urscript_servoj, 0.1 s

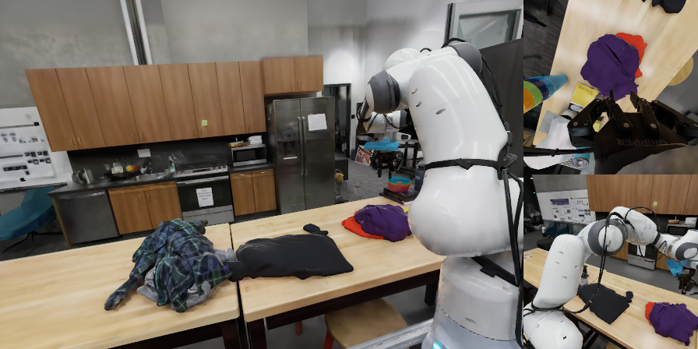R joints -8 28 -29 -93 15 118 25, 572 -362 248, 0 0 -100, 92 39 0, 44. Camera -208 434 566, 94 -23 -26, -26 -96 -9
servoj([-0.1399, 0.4840, -0.5128, -1.6160, 0.2694, 2.0520, 0.4404])
rq_move(130)

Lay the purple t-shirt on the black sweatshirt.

servoj([-0.1403, 0.4875, -0.5100, -1.6286, 0.2738, 2.0684, 0.4342])
rq_move(128)
